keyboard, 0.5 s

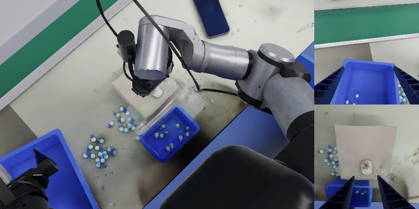R -8 992 296, -6 100 4, 68 1 73, 50. L -332 884 70, -45 58 68, 82 -3 57, 103. Camera 1104, 0 97 24, 100 0 0

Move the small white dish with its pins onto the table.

R> f14 s1 k2 q2 l2 x4
